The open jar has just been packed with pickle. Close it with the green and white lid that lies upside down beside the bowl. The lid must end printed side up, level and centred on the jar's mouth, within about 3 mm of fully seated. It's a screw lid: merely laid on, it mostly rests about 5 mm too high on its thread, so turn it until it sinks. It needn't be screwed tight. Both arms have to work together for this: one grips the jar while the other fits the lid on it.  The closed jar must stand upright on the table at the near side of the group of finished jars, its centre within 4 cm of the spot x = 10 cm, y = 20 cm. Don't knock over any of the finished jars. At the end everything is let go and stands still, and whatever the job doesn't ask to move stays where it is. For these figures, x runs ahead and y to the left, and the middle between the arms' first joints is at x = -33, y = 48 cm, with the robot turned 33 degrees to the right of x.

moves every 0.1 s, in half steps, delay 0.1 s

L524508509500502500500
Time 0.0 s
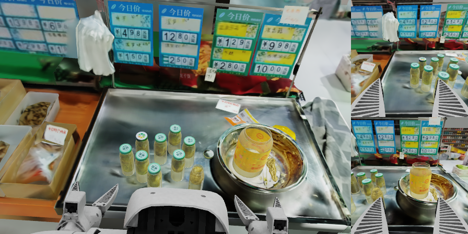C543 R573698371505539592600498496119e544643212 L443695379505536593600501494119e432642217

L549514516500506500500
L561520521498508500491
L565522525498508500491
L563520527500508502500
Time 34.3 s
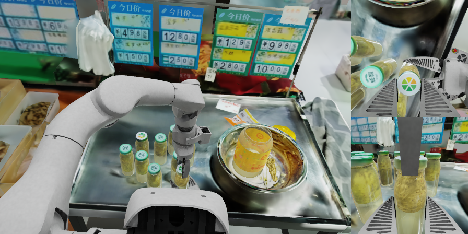C543 R514746420472531591596500530071e555690263 L515725415500600500529500404052e473591365

L500504500500528500500e504490496
L500504500500538500500
L500500500500542500500
L500500498500540500500
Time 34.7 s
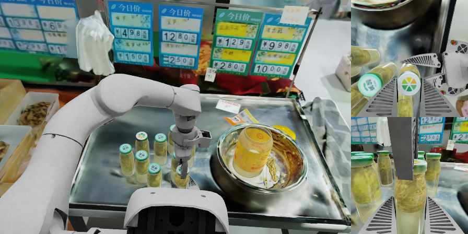C543 R514746420472531591596500530071e555690263 L515726415500600500508500400052e473590365

L500500498500540500500
L500500498500540500500
L500498496500540500500
L500498496500540500500
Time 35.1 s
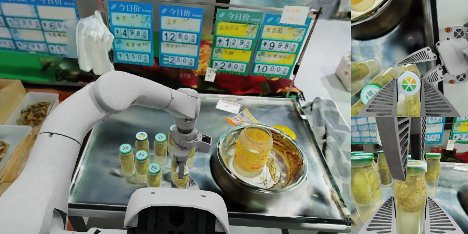C543 R514746420472531591596500530071e555690263 L515726416500600501480501402052e473588365

L500500496498540500500e482500507
L500500496498540500500e482504509
R500504500 L500502494498540500500
R500504500 L500502494498540500500
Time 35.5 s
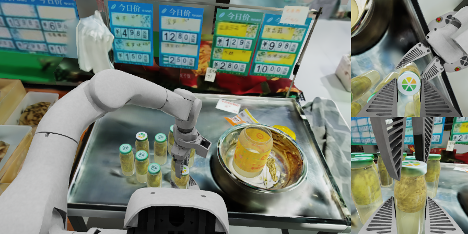C543 R514746420472530591596500530071e555690263 L515726416500600501453501412052e470587365

R500502500 L500500494498540500500
L498500494498540500500
L498500494498540500500
L498498494498540500500
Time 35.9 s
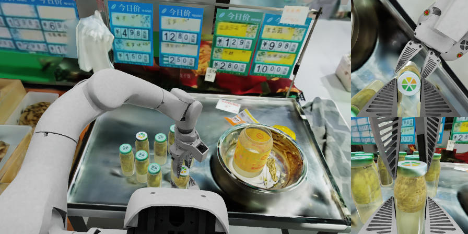C543 R514746420472530591596500530071e555690263 L515727416500600501430501429052e469587365

L498498494498540502500
L496498494498542502500e486510507
L496500494498542502500e486512509
R500504500 L496504492496540500500
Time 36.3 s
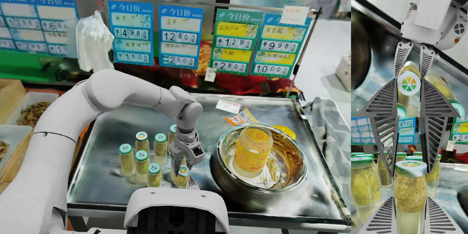C543 R514746420472530591596500530071e555690263 L515726416500600501412501452052e469588366

R500504498 L496504492498540500500
R500504498 L496504492498540500500
R500504500 L494504494498540502500
R500504500 L494506494498540502500
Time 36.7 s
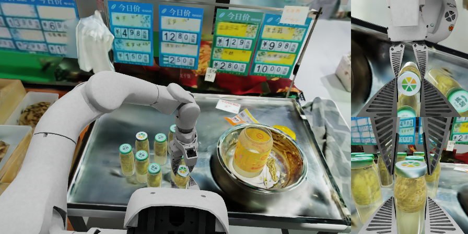C543 R514746420472530591596500530071e555690263 L516726415501600501402501479052e468590367

R500504500 L494506494498524502500
L494504496498508502500
L494504496
L494504496
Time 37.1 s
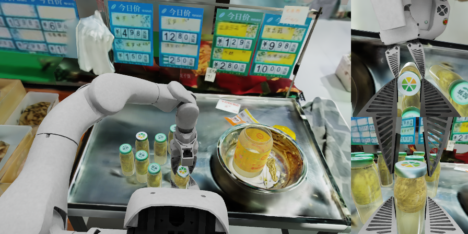C543 R514746420472530591596500530071e555690263 L516726415501600500400501492052e469591367

L494504496
L494504496
L494504496
L494504496
L494504496
L494504496
L494502498
L494502498
L494502498
R500502500500500500522 L494502498500502502526
R500502500500500500522 L494502498500502502526
R500500502500500500515 L496502500500500500517
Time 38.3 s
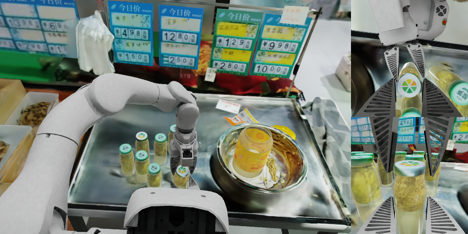C543 R514747420472531591596500530082e555690263 L515726415500600500400500493068e469591367

hold
hold
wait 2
R505488482 L500478500
R512476461 L500454500
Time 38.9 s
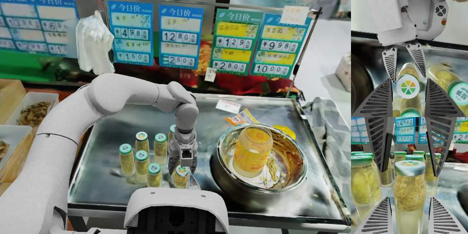C543 R514746420472530591596500530090e555689262 L514726414500600500400500493077e468591367

R517458443 L502420504
R519446435 L504404504
R519430437 L504412504
R517422441 L502426504
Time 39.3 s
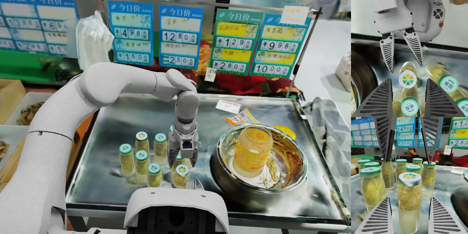C543 R517735410472530591596500530090e558686252 L514713414500600500400500493077e466583365

R510444459 L502456502
R505472476 L504480502
R503488488 L504494498
R504490492 L504494498
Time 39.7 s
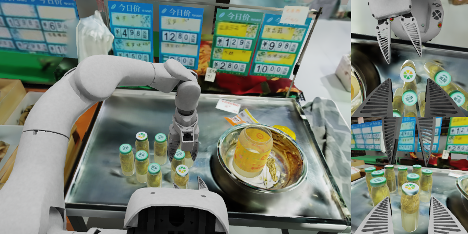C543 R519725404472530591595500530090e561681244 L514706415500600500400500493077e465579364

R504492492 L504494498
R504492494 L504494498
R504492494 L504496498
R504492494
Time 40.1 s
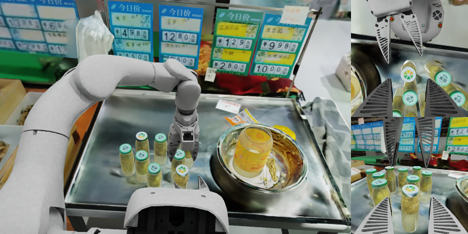C543 R519723403472530591595500530090e561681242 L515706415500600500400500493077e465579364

R504494494
R502498496
hold
hold
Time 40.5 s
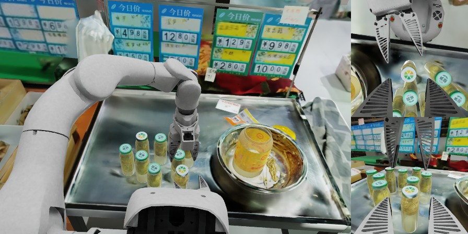C543 R519721403472530591595500530090e561680242 L515705415500600500400500493077e465579364

hold
hold
hold
hold
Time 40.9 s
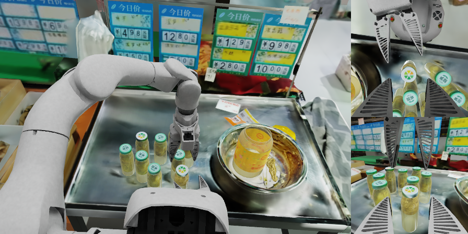C543 R519722402472530591596500530090e561680242 L515705415500600500400500493077e465579364

hold
hold
hold
hold
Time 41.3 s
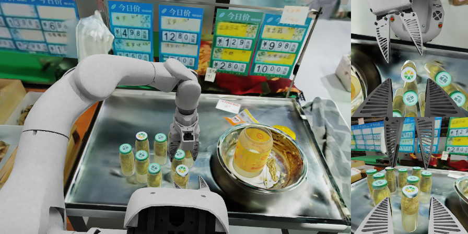C543 R519722402472531591596500530090e561680242 L515705415500600500400500493077e465579364

hold
hold
hold
hold
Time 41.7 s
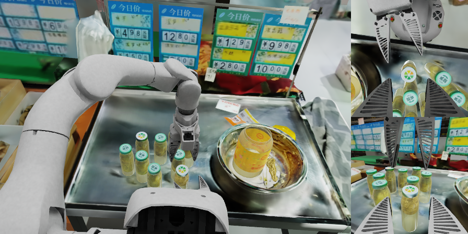C543 R519722402472531591596500530090e561680242 L515705415500600500400500493077e465579364

done
